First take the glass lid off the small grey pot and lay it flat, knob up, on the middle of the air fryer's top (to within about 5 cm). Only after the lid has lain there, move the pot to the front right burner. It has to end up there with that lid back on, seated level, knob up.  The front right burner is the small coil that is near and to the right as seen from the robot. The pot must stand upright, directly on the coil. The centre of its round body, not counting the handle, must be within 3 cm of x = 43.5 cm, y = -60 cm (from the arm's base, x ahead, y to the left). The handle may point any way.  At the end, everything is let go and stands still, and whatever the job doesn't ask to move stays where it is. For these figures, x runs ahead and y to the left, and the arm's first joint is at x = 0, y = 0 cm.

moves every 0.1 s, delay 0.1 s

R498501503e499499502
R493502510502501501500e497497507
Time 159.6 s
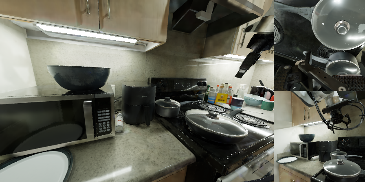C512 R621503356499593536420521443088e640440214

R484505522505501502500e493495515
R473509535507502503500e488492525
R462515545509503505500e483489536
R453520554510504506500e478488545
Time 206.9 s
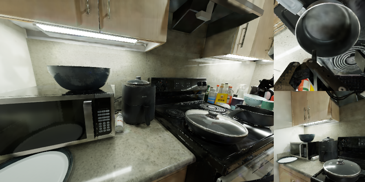C512 R711531388506595532402500518070e643445270

hold
R501502501
R501502502
R501501502
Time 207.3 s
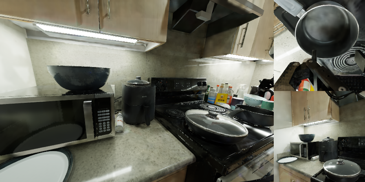C512 R711531387506595531402500518070e643444269

R501501502
R501501503
R501501503
R501501502
R502501502
R502501502
R502501502
R502500502
R502499502
R502499502
R502499502
R502499502
R501499502
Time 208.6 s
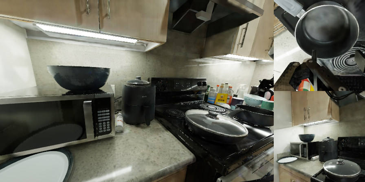C512 R711531387506595531402500518070e643444270

hold
hold
hold
hold
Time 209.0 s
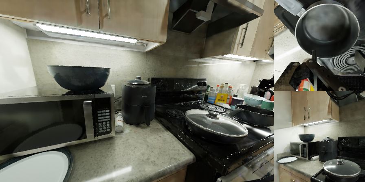C512 R711531388506595531402500518070e642445270

R494499507501499499500e499500501
R474496526503496498500e494501506
R443492554506492495500e487503513
R402487584510487494500e478505520
R416490569508490495500e482505517
R388487578511488495500e476507520
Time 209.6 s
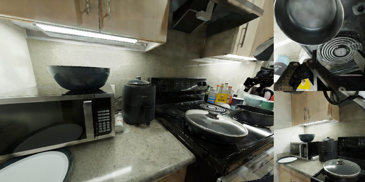C512 R694528403507592538401503509070e639445273

R356481584515484496500e469508522
R386483564513488497500e475507517
R345478565515484499500e466508518
R397485541511490499500e477506512
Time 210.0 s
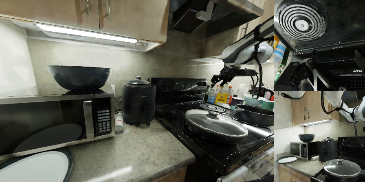C512 R654523425503586551400507494070e630447279

R351477541515485501500e467508513
R394484527511490501500e476506509
R341476522514485504500e464508509
R386483513510489503500e474507506
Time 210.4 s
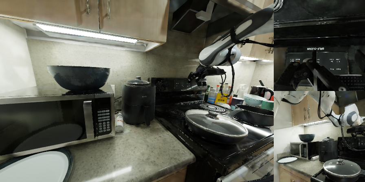C512 R613517436494579562402508480070e621449282

R340475503514484506500e464509505
R389482500510489505500e474507504
R352476486512485508500e466508501
R398483488508490506500e476506501
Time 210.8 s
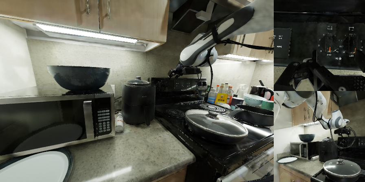C512 R569511437480570569406506466070e611451283

R370478474510487508500e470508499
R361476462510486510500e467508496
R395481469508489508500e475507497
R405484467506490508500e477506496
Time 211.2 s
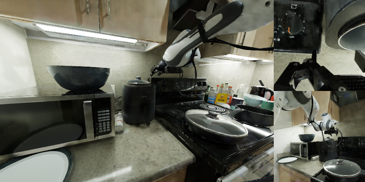C512 R529505427464561571412503453070e603453282

R439487478505494506500e485505498
R466490489503497504500e491504500
R485494497502499502500
R496496501
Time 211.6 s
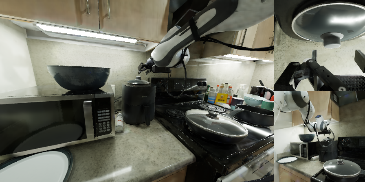C512 R508502419455556570416501446070e597454280

R500497503
R500498502
R500498502
R500498502
R500499502
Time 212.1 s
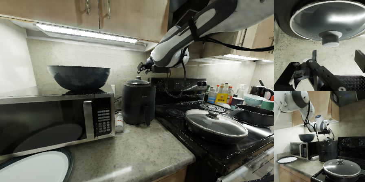C512 R508501419455555570416500446070e597454280

R500499501
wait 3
R497503504
R494507508
R490513516
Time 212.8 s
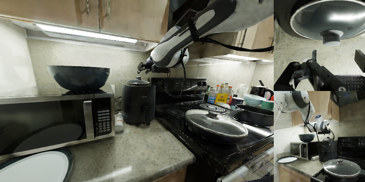C512 R508501420455555570416500446070e596455281

R487516521
R488515520
R488513520
R489510518
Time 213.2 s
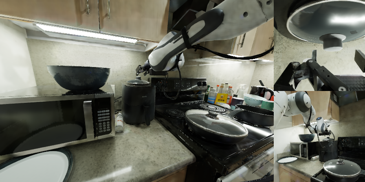C512 R505505424455555571416500446070e594459285

R491508516
R492507514
R494506511
R495505510
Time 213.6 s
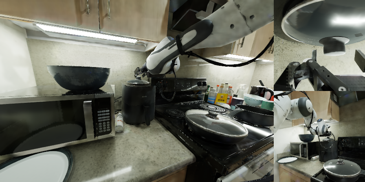C512 R502508429455554571416501446070e591464289

R496505509
R496505509
R497505508
R498504506
